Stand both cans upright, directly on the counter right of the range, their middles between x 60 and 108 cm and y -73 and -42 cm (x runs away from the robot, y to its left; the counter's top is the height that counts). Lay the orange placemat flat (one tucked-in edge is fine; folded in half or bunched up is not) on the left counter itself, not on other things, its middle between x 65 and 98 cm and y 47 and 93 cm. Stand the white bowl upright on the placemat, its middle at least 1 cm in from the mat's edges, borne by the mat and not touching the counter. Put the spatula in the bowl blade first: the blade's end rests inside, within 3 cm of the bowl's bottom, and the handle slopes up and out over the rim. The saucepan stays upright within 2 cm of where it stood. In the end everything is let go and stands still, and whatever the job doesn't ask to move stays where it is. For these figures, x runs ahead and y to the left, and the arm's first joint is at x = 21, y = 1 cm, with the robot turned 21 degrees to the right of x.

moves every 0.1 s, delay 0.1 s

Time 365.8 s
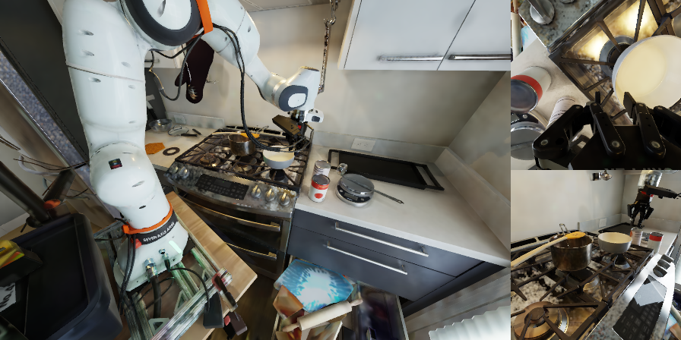C536 R542600424497599512452488587040e451485359

R488498506498503503500
R488498505498503503500
R490499503498504503500
R492499501498504503500
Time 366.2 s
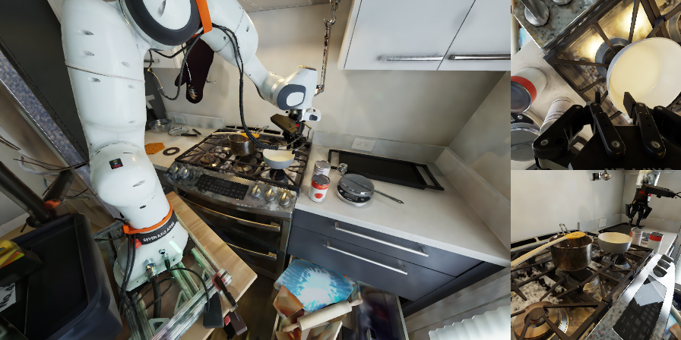C536 R540600426497599512451488587040e450485359

R494500500498504503500
R494500499498504503500
R495500499498504502500
R495500499498504502500
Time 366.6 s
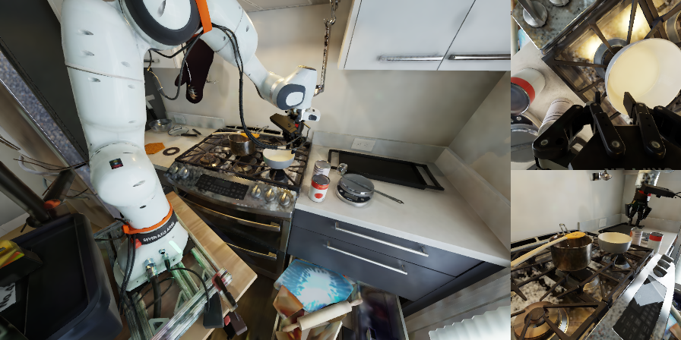C536 R539600426496599512452488587040e450484359

R496499499498503502500
R498499499
hold
R502499499
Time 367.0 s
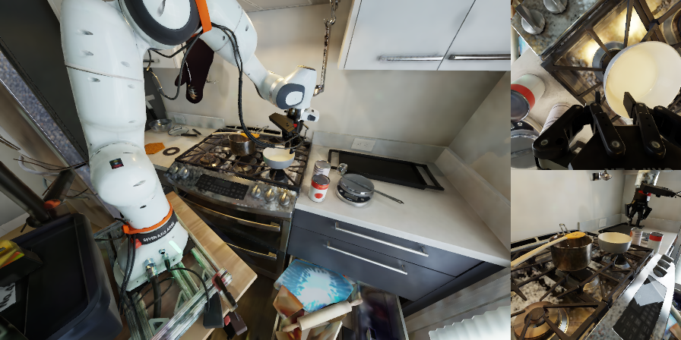C536 R538600426494599511455488588040e450484359

R503500499
R503500498
R503501498
R502501499
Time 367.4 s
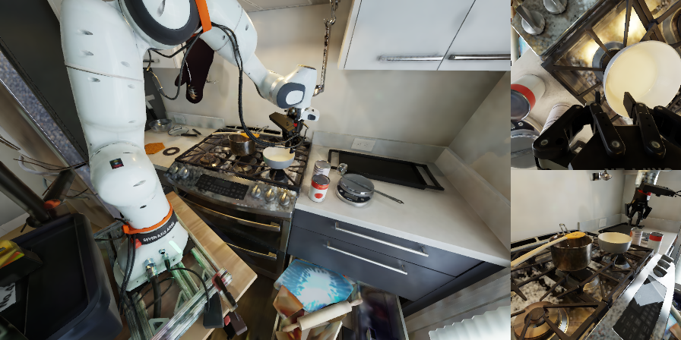C536 R538599426494599511455488589040e450484359

R501502500
hold
hold
hold
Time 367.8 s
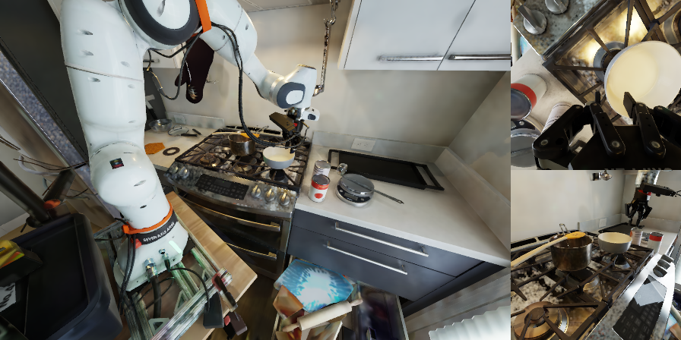C536 R538600426494599510455488589040e450484359

hold
hold
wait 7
R500512501
R499525503
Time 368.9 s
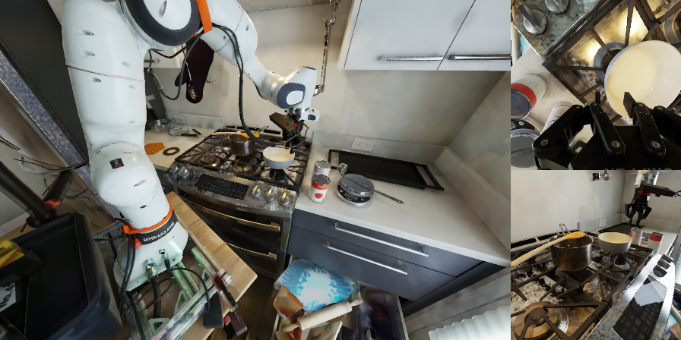C536 R538600426494599510455489589040e451485360

R499537504
R499544506
R498544507
R497540507
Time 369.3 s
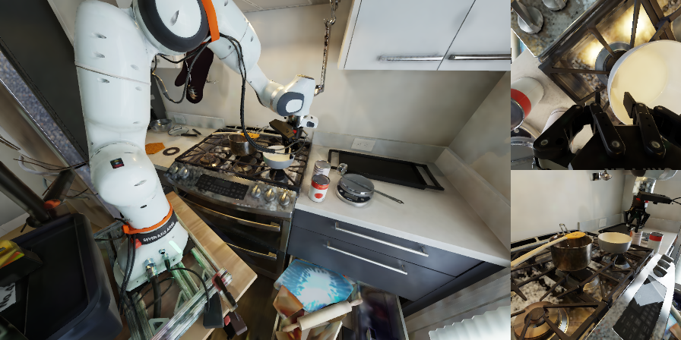C536 R538609426494599508455490589040e453488363

R497532507503500499500
R496525506504500499500
R496514505504500499500
R496507504504500499500
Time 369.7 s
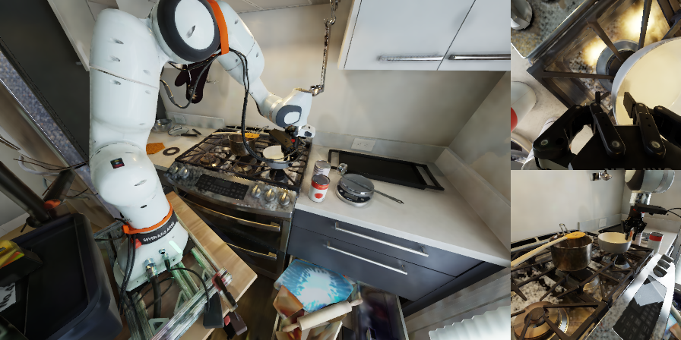C536 R538620427494600507455491589040e457491366

R496502503504500499500
R496499503504500500500
R495499503504500500460
R495499502503500500460
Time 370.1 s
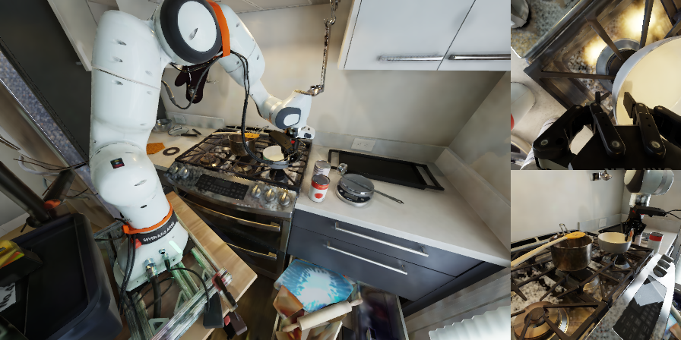C536 R539621428494600508455491589039e458492367

R496499501503499500463
R496498499502499500472
R497497498501499500482
R498495497501499500491
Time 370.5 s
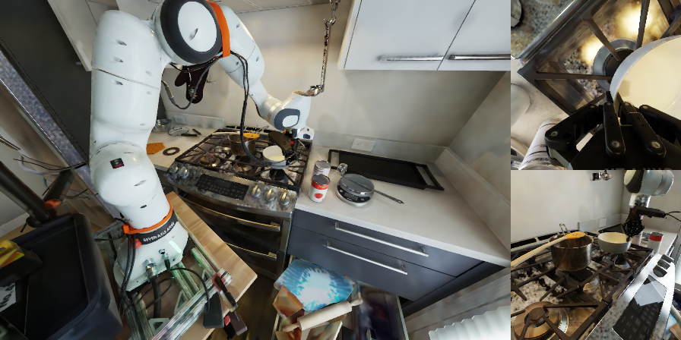C536 R538621429494599510456489589007e457492367

R499486499501499500494
R499478500501500500495
R499457501500500500495
R498441500
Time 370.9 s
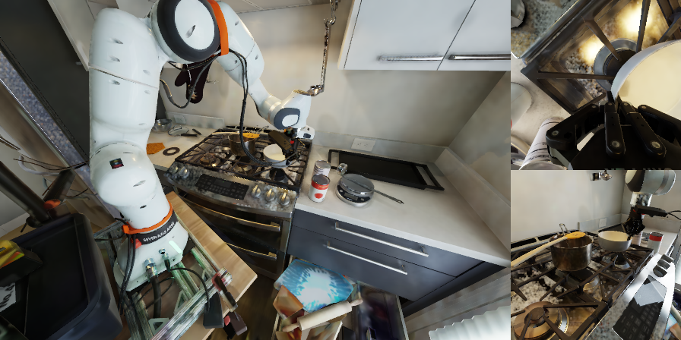C536 R538619428495599511455488588006e456491365

R497449499
R498464497
R500482495
R501495494497501501495
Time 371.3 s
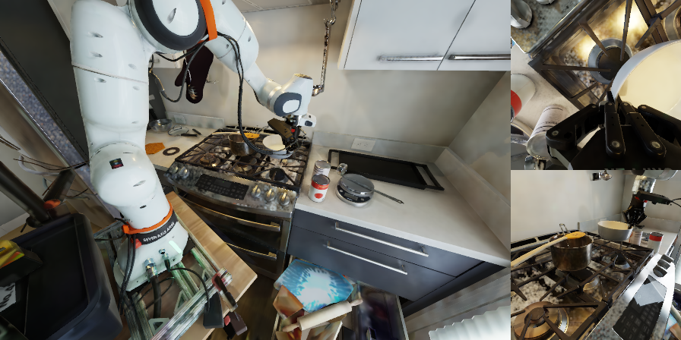C536 R537606430495599513454486588006e452486361

R501501494496501501495
R501500495496501501495
R502499496497501501495
R503498499
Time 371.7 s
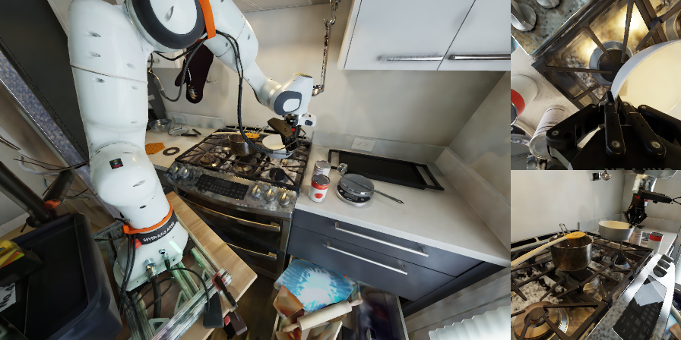C536 R537606428494599512454487588006e452486361

R504498501
R504498502
R503499503
R502500503
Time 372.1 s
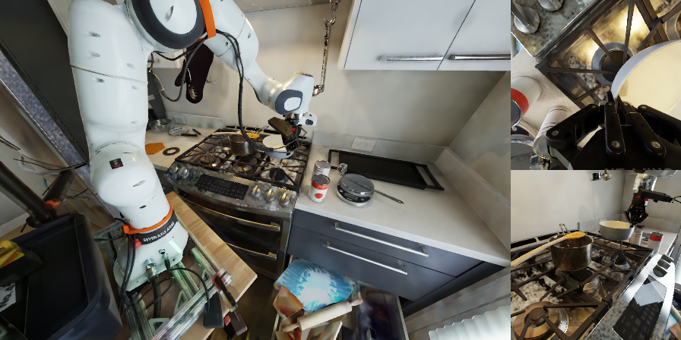C536 R537605427494599511455488588006e452486361

R501502502
R500502502
R500502501
hold
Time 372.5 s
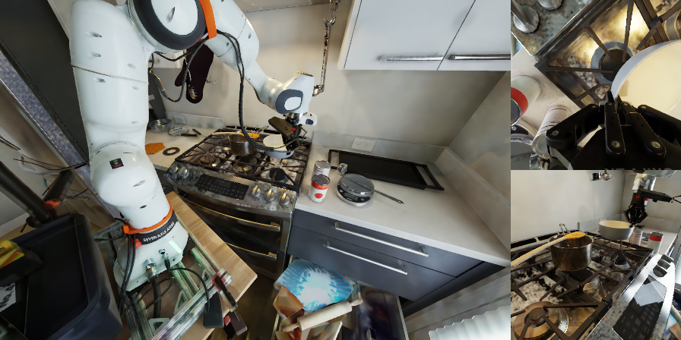C536 R537605428494599510455488588006e452486361

hold
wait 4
R482485505
R465470509500498499495
R447459514500497500495
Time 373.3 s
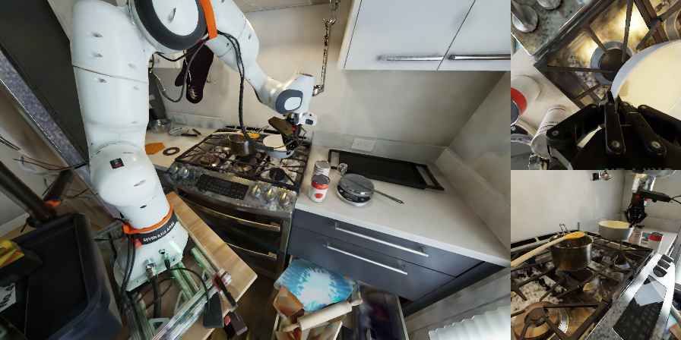C536 R537604429494599510455488588006e451486361

R433452515500496500495
R432457511500496500495
R436466507500497500495
R443474504500498499495
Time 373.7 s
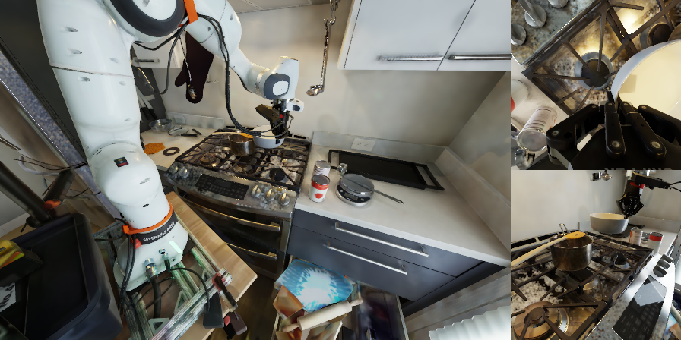C536 R522592437494599510451488586006e442481358

R459485498
R461489500500498500495
R459490503
R454489507500498500495
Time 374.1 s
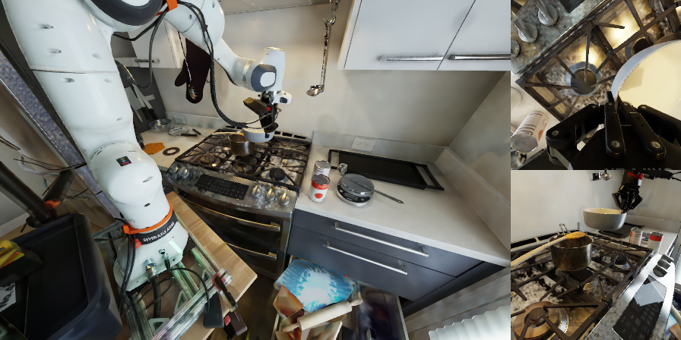C536 R510587439494599510449488586006e435477353

R450489511500497499495
R448490511
R449491510500497499495
R450493510
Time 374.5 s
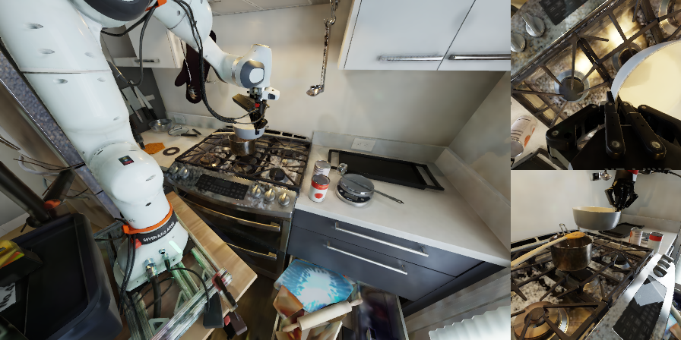C536 R497584445493599510447488584006e431476351

R452495510500498499495
R454497510
R454499511500498499495
R454500512
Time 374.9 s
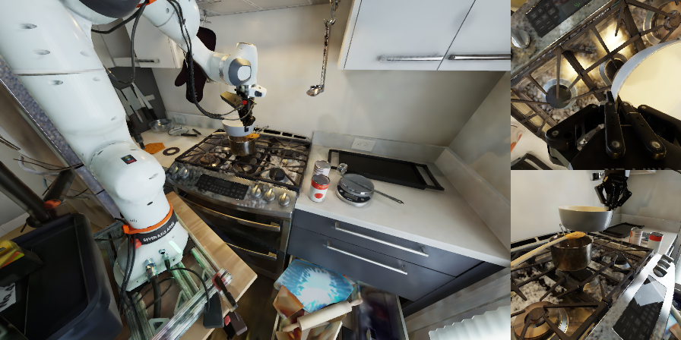C536 R483583450493599509445488583006e427475350

R456501513501498499495
R457501514501498499495
R457501515501497498495
R458502515502498498495
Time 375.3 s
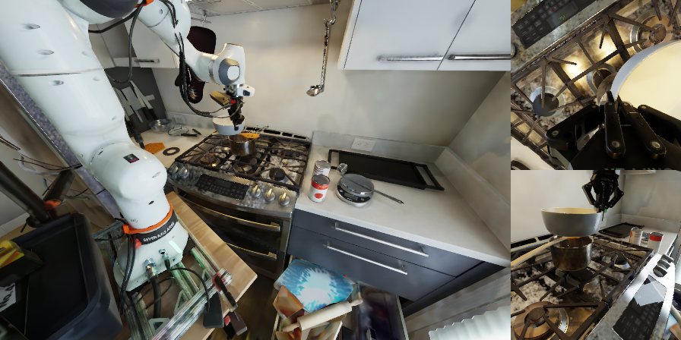C536 R469583456492599508443489582006e424475350

R458502516502498498495
R458503517502498498495
R460503517502498498495
R460504519502498498495
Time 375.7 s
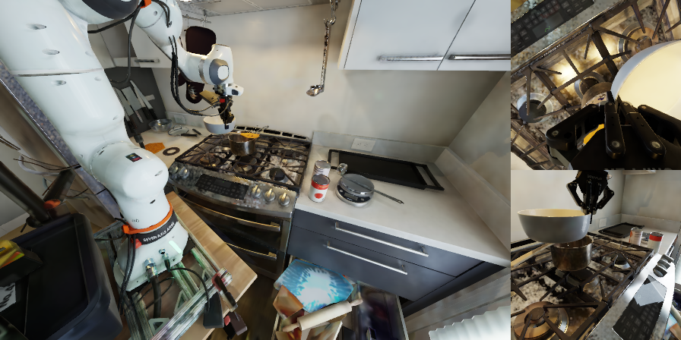C536 R456583461491599507441489580006e422475351

R460504521502498498495
R461505522502498498495
R461505524502498499495
R461505526502498499495
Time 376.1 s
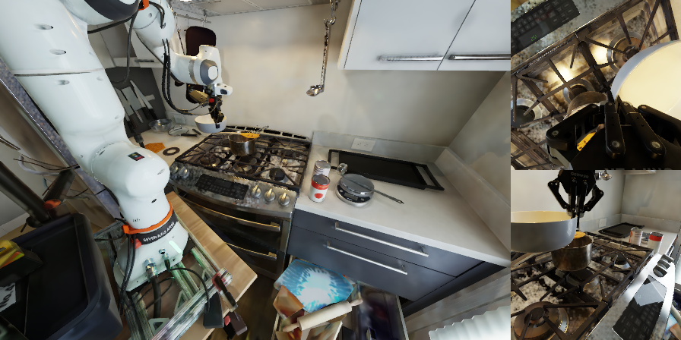C536 R443584466492599507439490579006e421475352

R462505527502498499495
R461506528502498499495
R459507528502498500495
R459507527502498500495
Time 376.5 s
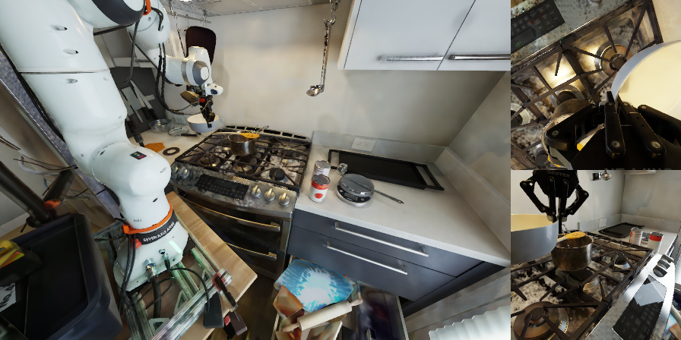C536 R431584471493600507438490578006e420476356

R458508527502498500495
R458508527502498500495
R458508526503498500495
R457509526503498500495
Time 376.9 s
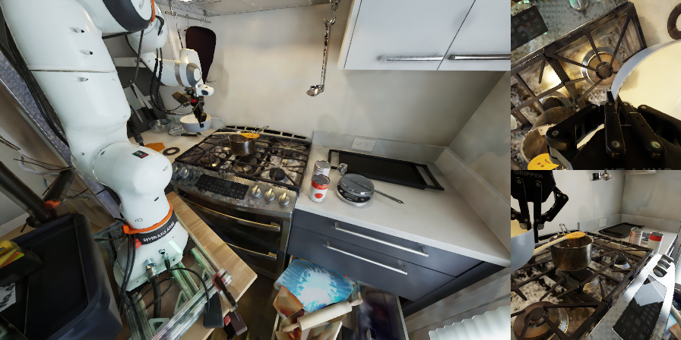C536 R418586477493600507436490576006e420477360

R456510525502498501495
R457510525502497501495
R456511525502497501495
R455512525502498501495
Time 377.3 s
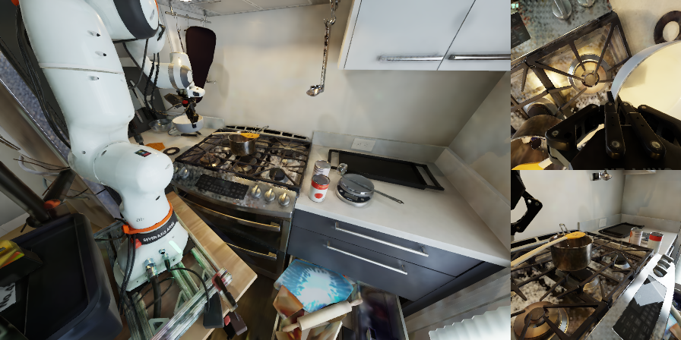C536 R405589481493600507434490574006e419480366

R456512524502498501495
R454513523502498501495
R454514523502498501495
R454514522502498501495
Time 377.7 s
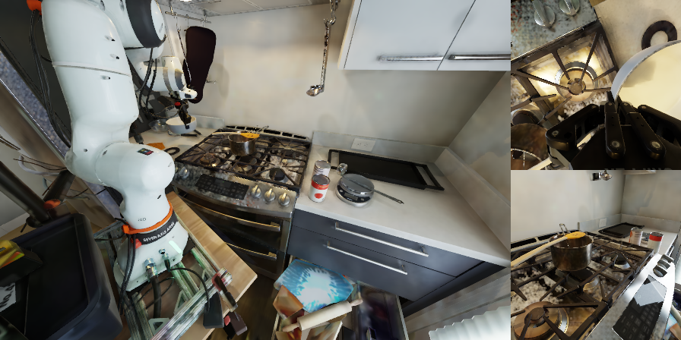C536 R392592486493600506432491573006e418483372

R453515521502497502495
R452515521502497502495
R453515520503498502495
R453515520503498502495
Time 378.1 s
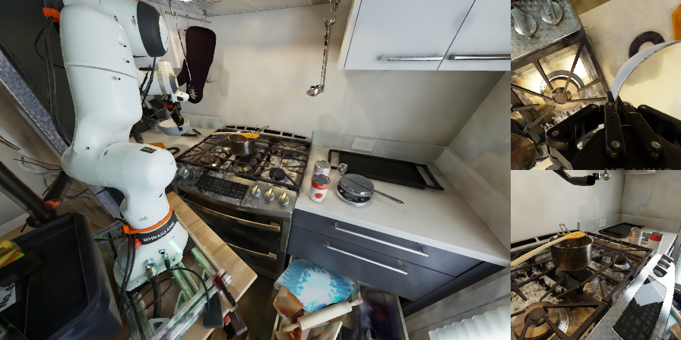C536 R379596489494600506431491571006e416487379

R452516519502498502495
R453516519502497502495
R452516519502497502495
R451517519502498502495
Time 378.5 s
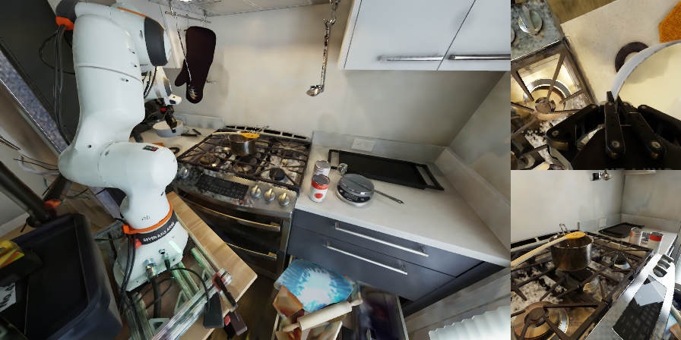C536 R366601493493600507429490570006e413492385

R453517518501498502495
R452517518
R453517518501498501495
R455516517501498500495
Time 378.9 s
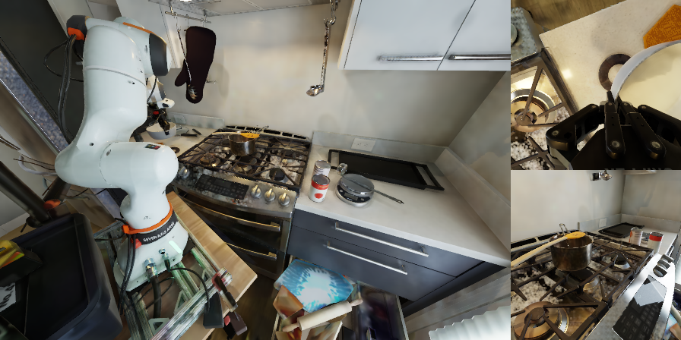C536 R353606496492599507428489568006e408498391

R455517517500497500495
R454517517
R455516517500498501495
R455517517500498501495
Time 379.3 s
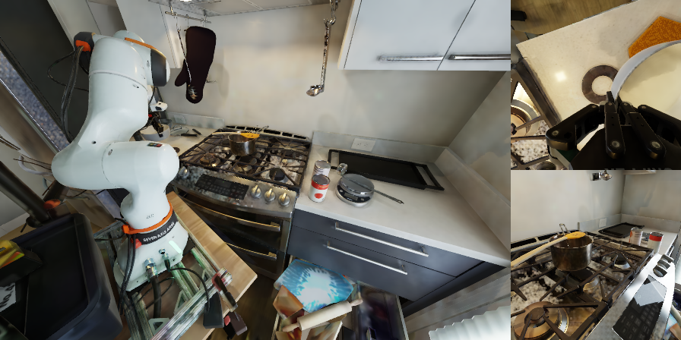C536 R339610499492599507426489566006e402506396

R455517517
R456517517500498500495
R460523516
R466527515500498500495
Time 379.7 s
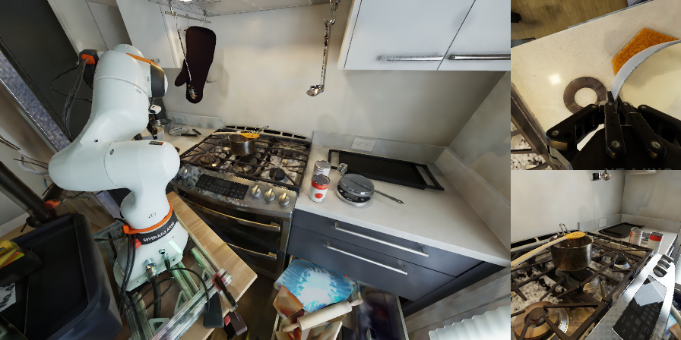C536 R327615501492599507424489565006e395515400

R473528513
R479525512
R486517510
R491513508
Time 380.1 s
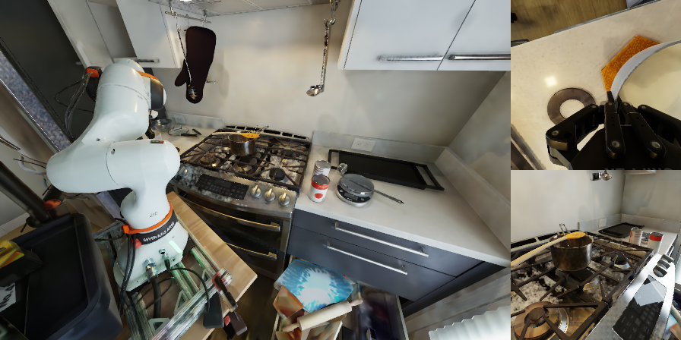C536 R319623503492599507423490563006e390525403

R495511506
R497510504
R497510503
R496510502
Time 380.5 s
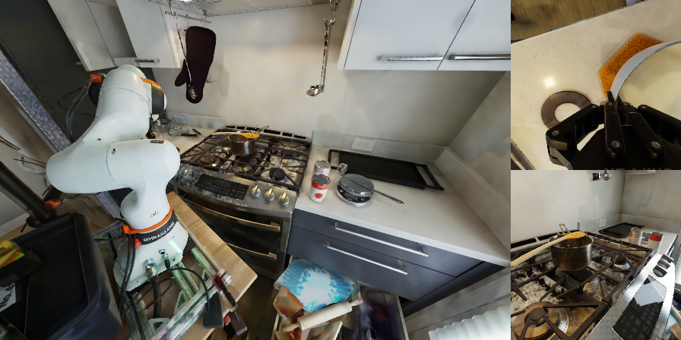C536 R318627505492599506424490564006e388529404

R496510502
R496510502
R496508503
R495505503
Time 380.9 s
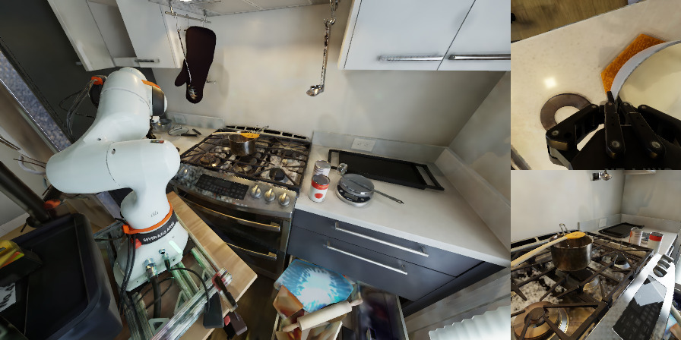C536 R319630504493600506424491564006e388531405

R495503504
R495502503502499502534
R495502503502499502534
R495502503502499502533
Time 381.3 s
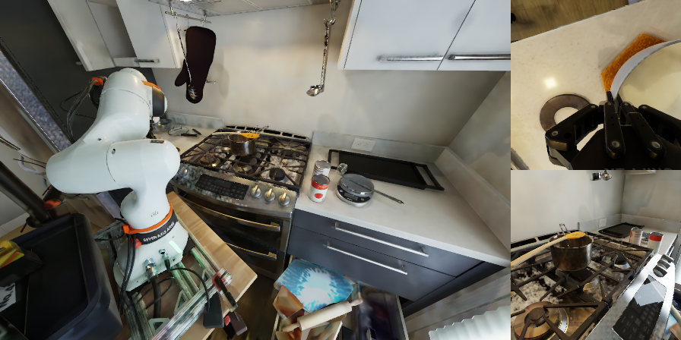C536 R319631504493600506424491564012e388532405

R496502502502499501524
R497503501501499501515
R498503500501499501506
R499503499
